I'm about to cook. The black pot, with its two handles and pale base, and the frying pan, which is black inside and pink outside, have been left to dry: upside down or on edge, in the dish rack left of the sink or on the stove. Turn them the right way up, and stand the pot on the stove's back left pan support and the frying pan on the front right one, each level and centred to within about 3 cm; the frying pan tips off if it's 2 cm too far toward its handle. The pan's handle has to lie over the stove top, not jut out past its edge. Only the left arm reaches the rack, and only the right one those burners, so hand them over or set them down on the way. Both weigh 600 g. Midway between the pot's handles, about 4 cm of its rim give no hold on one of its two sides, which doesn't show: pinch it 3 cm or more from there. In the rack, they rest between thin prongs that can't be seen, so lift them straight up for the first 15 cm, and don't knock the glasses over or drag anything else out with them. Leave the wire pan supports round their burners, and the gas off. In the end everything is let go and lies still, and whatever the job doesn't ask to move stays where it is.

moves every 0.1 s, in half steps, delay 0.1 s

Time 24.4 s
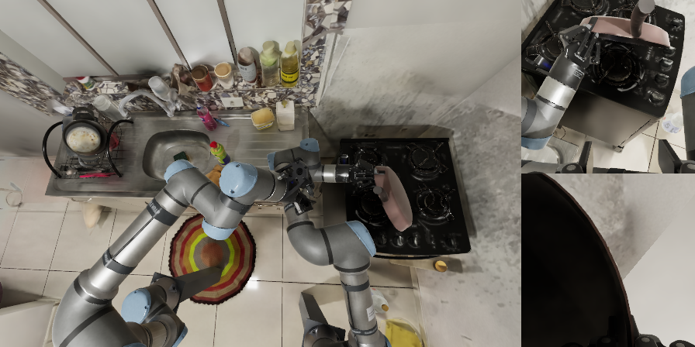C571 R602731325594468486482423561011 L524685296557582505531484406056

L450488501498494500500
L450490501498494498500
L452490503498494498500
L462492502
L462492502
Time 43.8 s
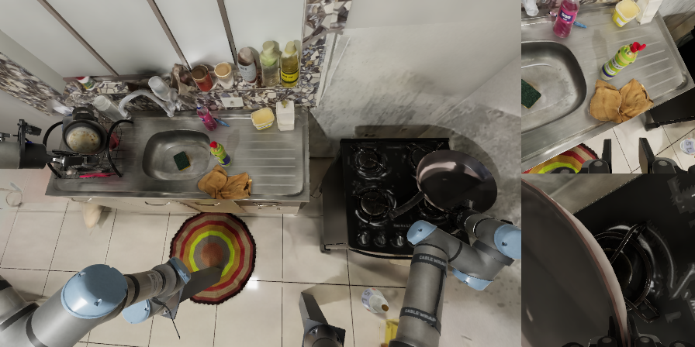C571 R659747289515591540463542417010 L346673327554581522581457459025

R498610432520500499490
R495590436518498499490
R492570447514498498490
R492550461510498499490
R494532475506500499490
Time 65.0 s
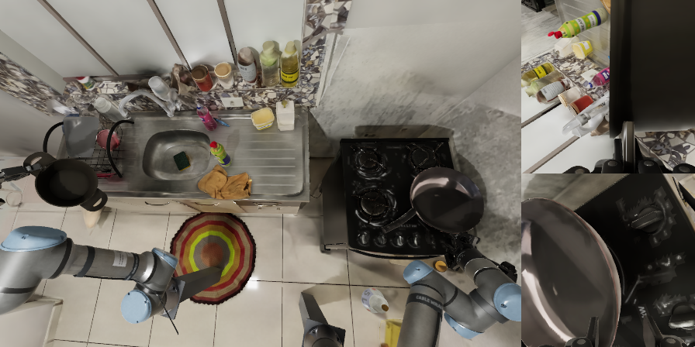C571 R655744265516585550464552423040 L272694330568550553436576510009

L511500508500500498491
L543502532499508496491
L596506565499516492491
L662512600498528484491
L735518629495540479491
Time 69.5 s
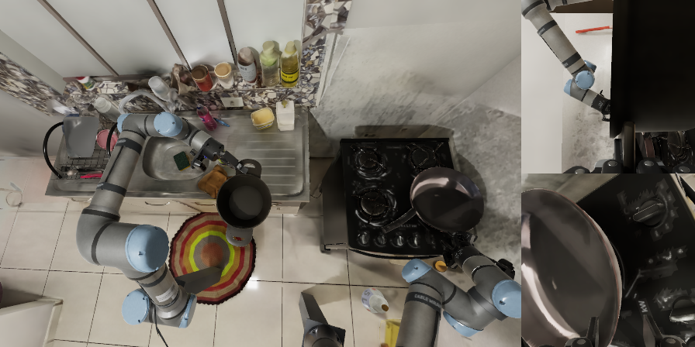C571 R651743269514586549466551421040 L471705322583514445489599508009

R299440648490460501500
R331450620492468501500
R294440625490460501500
R253432625490456499500
R294444599492462499500
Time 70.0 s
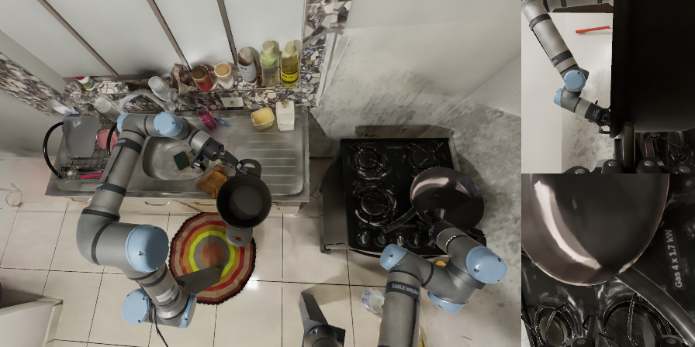C571 R624735288504588547481547414040 L471705322583514445488599507009

R247432597490456499500
R310448566492466499500
R261436563490458497500
R212424550487450496500
R259436537490460497500
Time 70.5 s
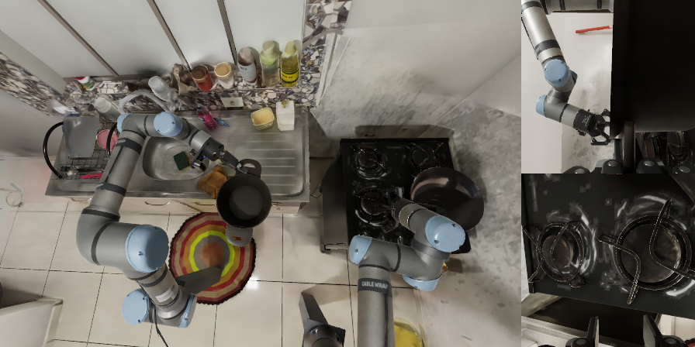C571 R589726301495591542500542409040 L471705322583514445488599507009

R218424519489452496500
R291442506493464497500
R254432487491456495500
R224422463491450493500
R274434464493460493500
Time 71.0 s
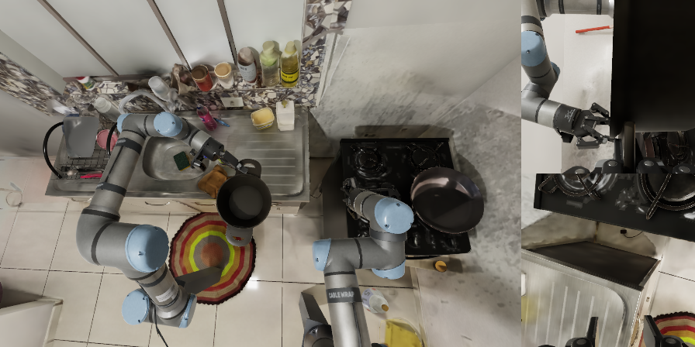C571 R551717303488593535522537410040 L471705322583514445488599507009

R253426439491454493500
R251424417493452491500
R304438428493460493500
R301436410495458491500
R312436400495458491500
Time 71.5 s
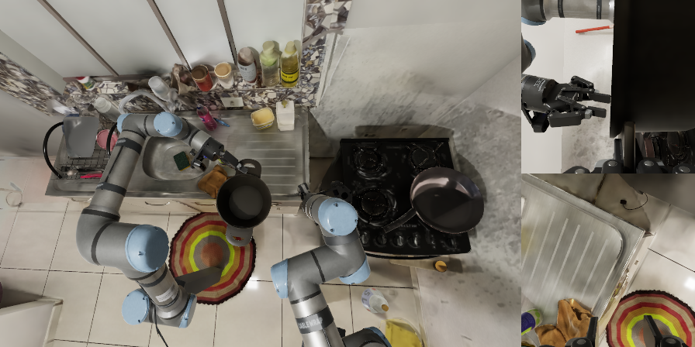C571 R516706294485595527544532416040 L471705322583514445488599508009

R318434389495458491500
R334438389497460492500
R364446399497466492500
R402460421497474494500
R438474448499484496500
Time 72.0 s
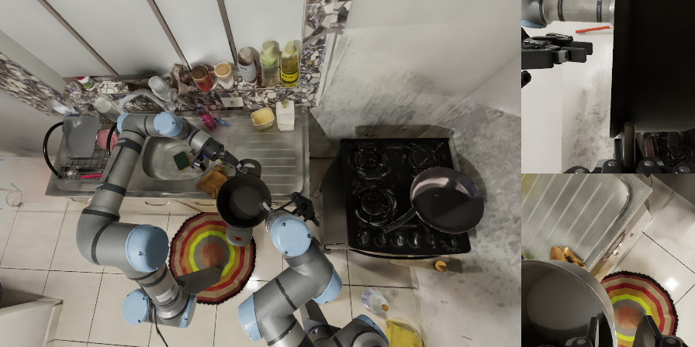C571 R491698278484596522561527426040 L471705322583514445488599508009

R465484469500490498500
R484490484
R491494493
R495496497
R498496498
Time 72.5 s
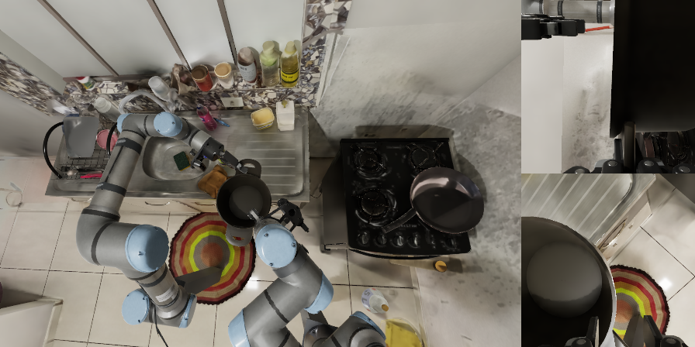C571 R487696275484596521564526428040 L471705322583514445488599508009

hold
hold
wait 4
R494532511
R480598527
R470664541
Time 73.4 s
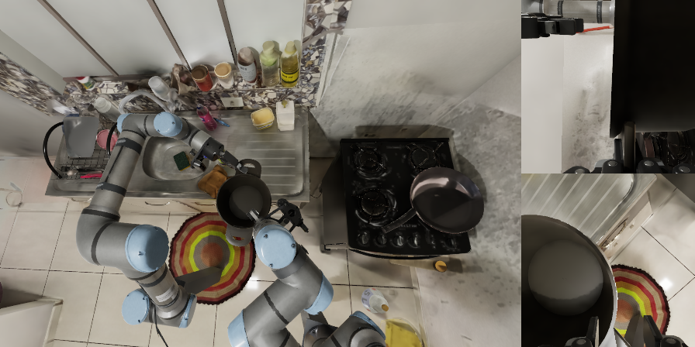C571 R486697275483596521564527428040 L471705322583514445488599508009

R469682539
R478648529
R488602518
R495558509
R499532504
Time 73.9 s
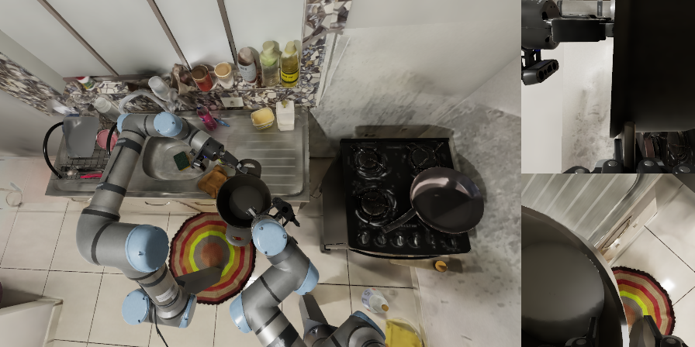C571 R482718280484596521564527428040 L471705322583514445488599508009

R500518502
R500510500
R502506500
hold
hold
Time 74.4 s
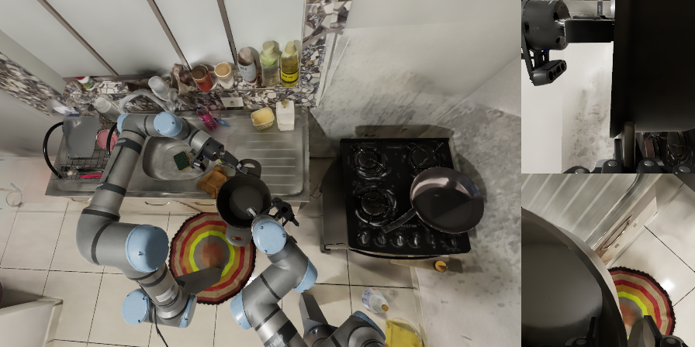C571 R482720280484596521564527428040 L471705322583514445488599508009

hold
R500498500500500500460
R500496500500500500460
R500496500500500500460
hold
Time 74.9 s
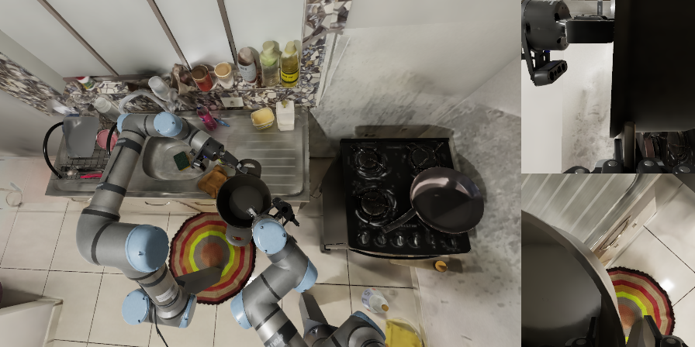C571 R483720280484596521564526428031 L471705322583514445488599508009

R498496500500500500470
R498496500500500500484
R500500498500500500492
R500502498500500500492
R500502498500500500492 L498500502502500500540
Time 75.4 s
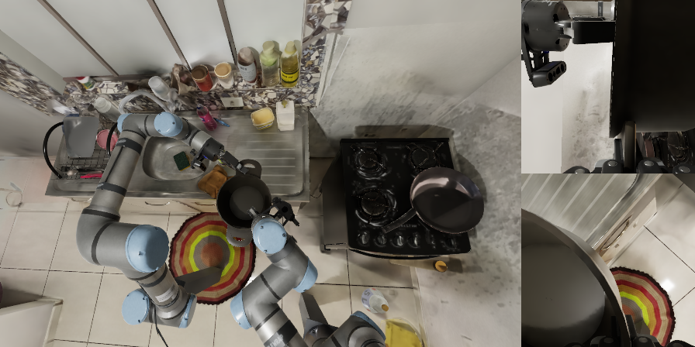C571 R483720280484596521564527428008 L471705322582514445488599507009

L498500502502500500540
L498500502502500500540
L498500502502500500540
L498500502500500500531
L498500502500500500518
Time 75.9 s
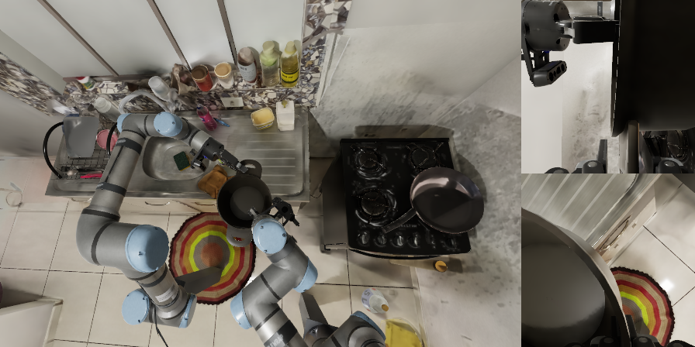C571 R483720280484596521564526428008 L471705322582514445488599508046

hold
hold
hold
L465496525
L399484571
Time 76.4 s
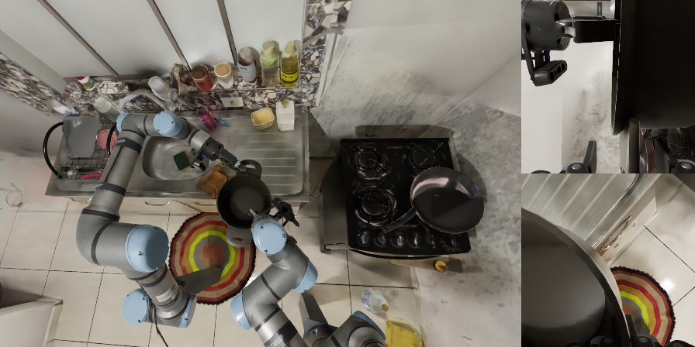C571 R483720280484596521564527428008 L470705323582514445489599508050

L364480591
L378482580
L411486555
L448492530
L474496514
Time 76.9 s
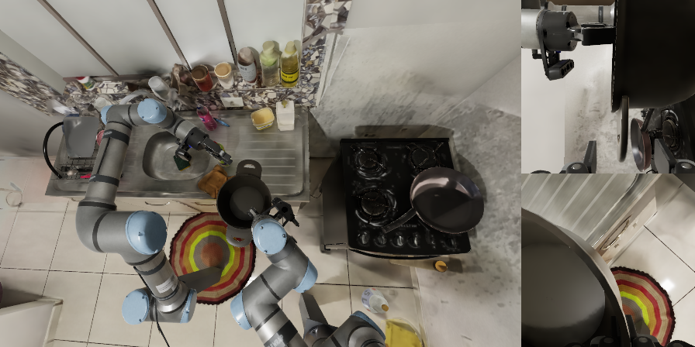C571 R482720280484596521564527428008 L455702333582514445488599508050

L487500506
L494500503
hold
hold
hold
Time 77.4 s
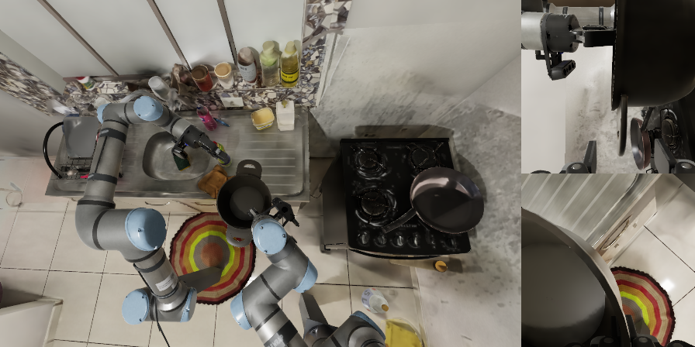C571 R483720280484596521564527428008 L453702334582514445488599508050

hold
R508500511
R528502538498504498492
R560506580497510496492
R606512628495516495492
R661522675493522495492
R641522647493518495492
R689532671493522495492
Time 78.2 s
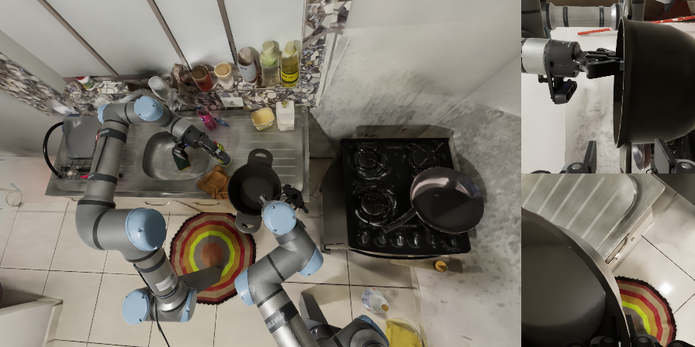C571 R496721296487597520560524423008 L453702334582514445489599508050

R741546683491524495492
R705540648493520497492
R763556658492524497492
R702546612494518499492
R764562617492522499492
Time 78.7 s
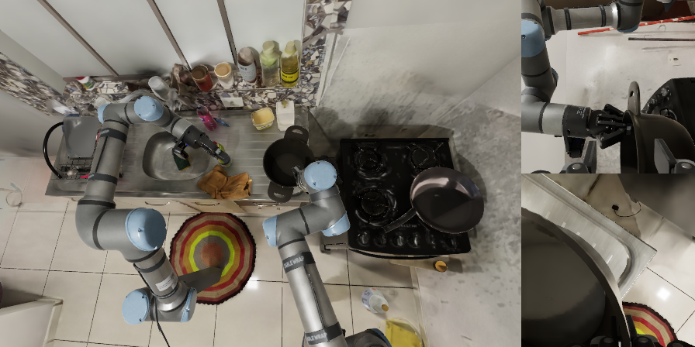C571 R528727320492598518551519416008 L453702334582514445488599507050

R704550583494516501492
R767566584492520501492
R707552559494516501492
R763568555492520501492
R701554537494514503492
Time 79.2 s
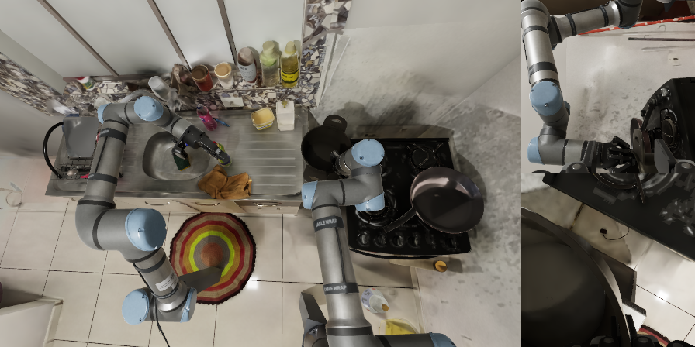C571 R562736333493599515543516411008 L453702334582514445488599508050

R745568529494518503492
R759574517494518503492
R709560508496514503492
R700560499496514503492
R653546494496510503492
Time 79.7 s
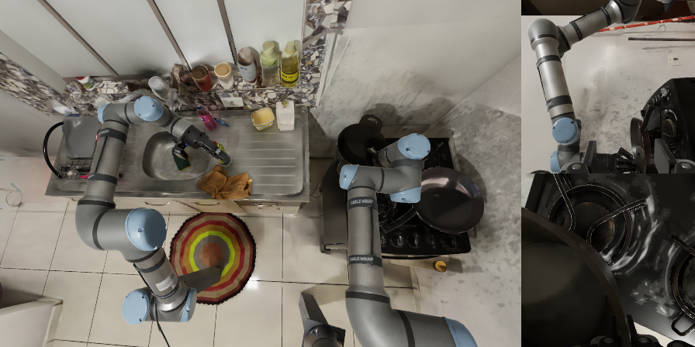C571 R597745336493599513535514407008 L453702334582514445488599508050

R606534495498508502492
R566522496
R536512497
R518506499
R508504499
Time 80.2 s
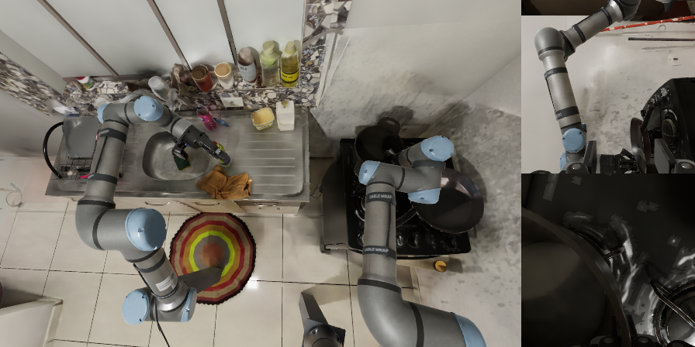C571 R610749335493599512532514406008 L453702334582514445488599508050

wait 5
R498502500
R498504500
R498506500
R498506500
R498508500
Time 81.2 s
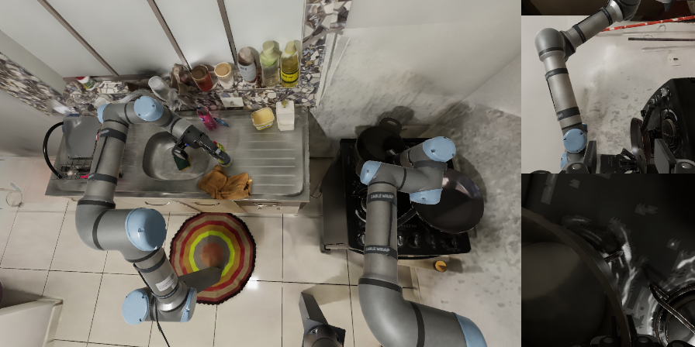C571 R611750335493599512532514406008 L453702334582514445488599508050

R498510500
R500510500
R500510500
R500510500
R500510500
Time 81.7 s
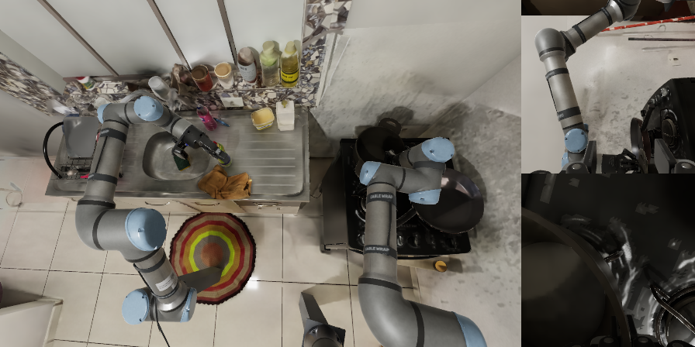C571 R611751335493599512532514406008 L453702334582514445488599508050

R500510500
R500510500
R500508500
R500508500
R500508500
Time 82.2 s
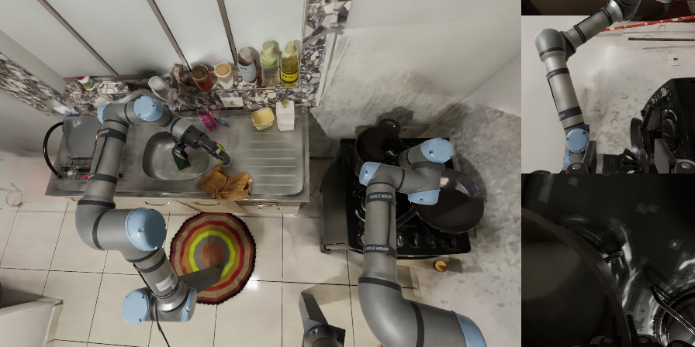C571 R611752335493599512532514406008 L453702334582514445488599508050

R500508500
R500510500
R500508500
R500508500
R500508500
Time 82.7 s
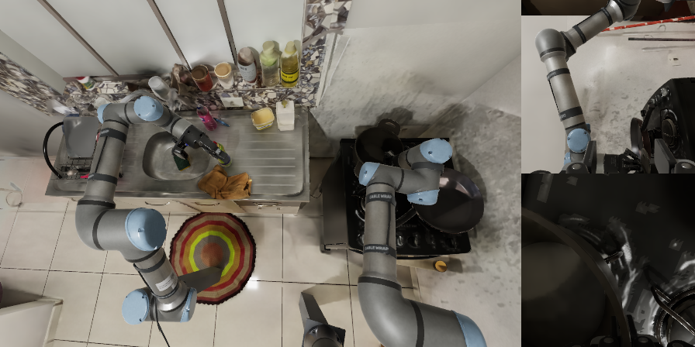C571 R611753335493599512532514406008 L453702334582514445488599508050

R500508500
R500510500
R500508500
R500508500
R500508500
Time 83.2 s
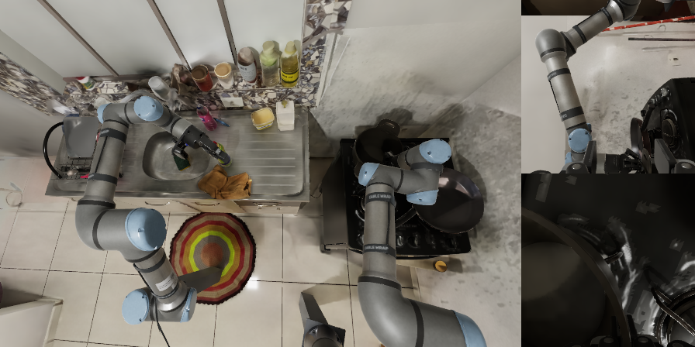C571 R611754336493599512532514406008 L453702334582514445488599508050

R500510500
R500510500
R500508500
R500508500
R500510498
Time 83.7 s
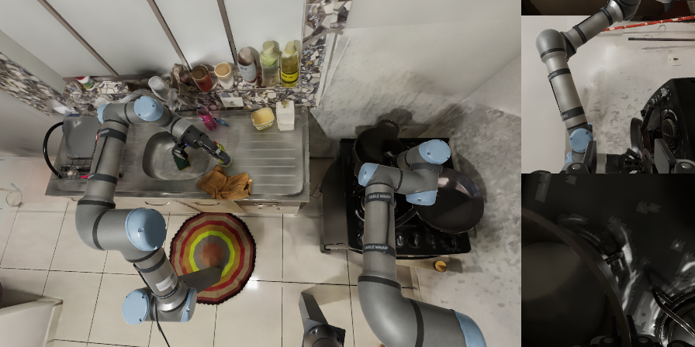C571 R611755336493599513532514406008 L453702334582514445488599508050

R500512498
R500500500
hold
hold
R502496500
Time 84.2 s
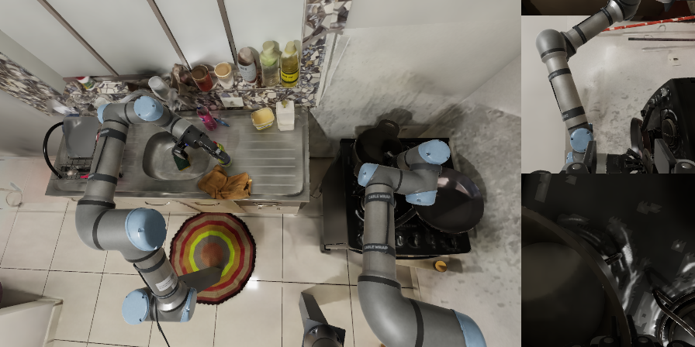C571 R611755336493599513532514406008 L453702334582514445488599508050

R502496500
R502496500500500500527
R502496500502500500527
R502494500502500500527
R502492500502500500527
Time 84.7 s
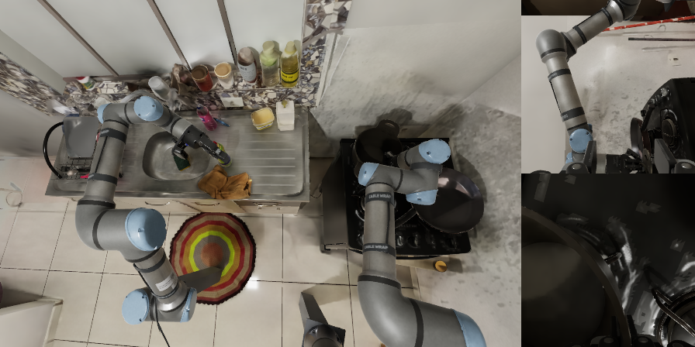C571 R611755336493599512532514406014 L453702334582514445488599508050

R503476495502500500521
R503460493500500500506
R506428489500500500515
R508398487500500500515
R510382484502500500515
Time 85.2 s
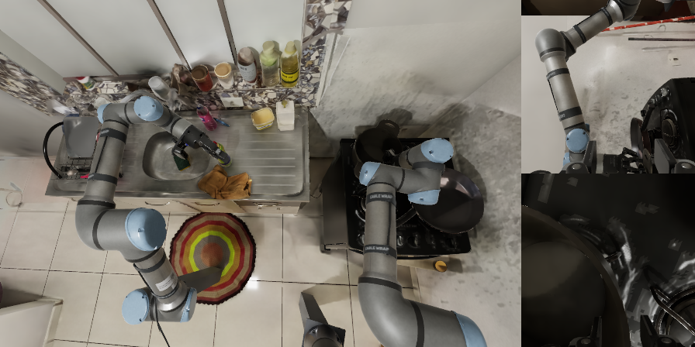C571 R611749335493599512532514406035 L453702334582514445488599508050

R512372482502500500515
R510386484502500500508
R510402486
R507430491
R505456493
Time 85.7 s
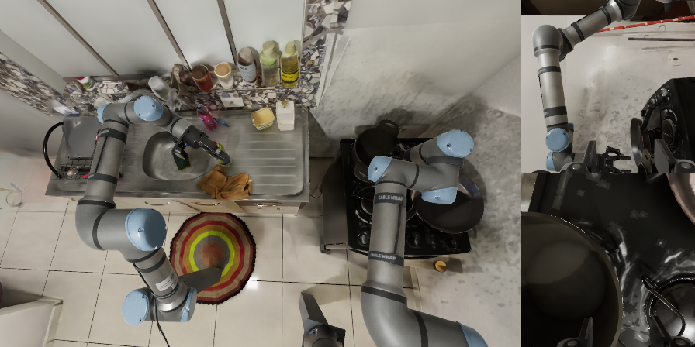C571 R612733333493599513532514406050 L453702334582514445488599508050

R503474495
R504486497
R502492498
R502494498
R502496498
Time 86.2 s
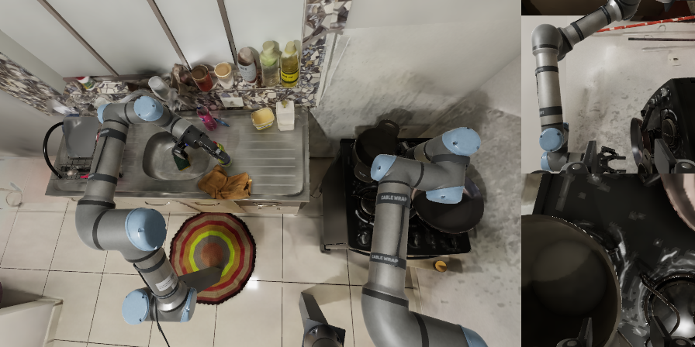C571 R612730333493599513532514406050 L453702334582514445488599508050

hold
hold
hold
hold
hold
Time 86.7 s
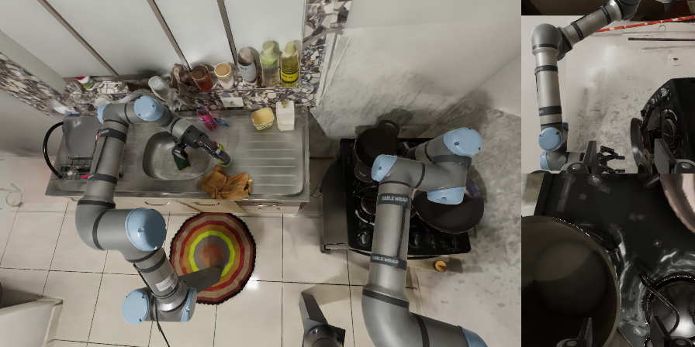C571 R613730333493599513532515406050 L453702334582514445488599508050

hold
hold
hold
hold
hold
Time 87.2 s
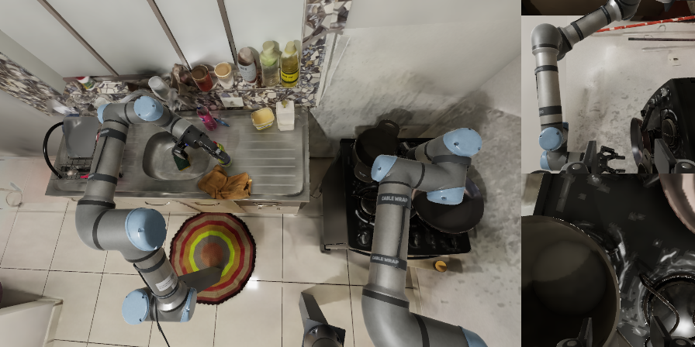C571 R613730332493599513532515406050 L453702334582514445488599508050

hold
hold
hold
hold
hold
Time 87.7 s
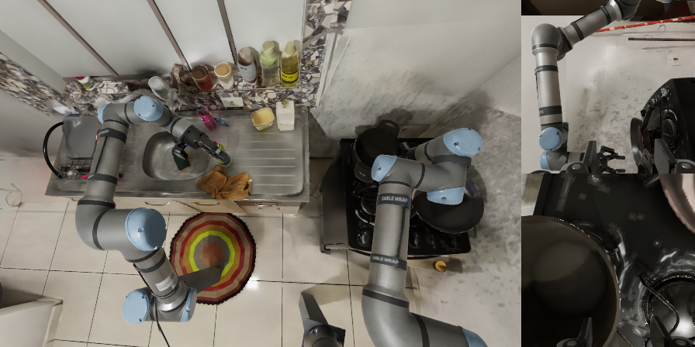C571 R613730332493599513532515406050 L453702334582514445488599508050

done
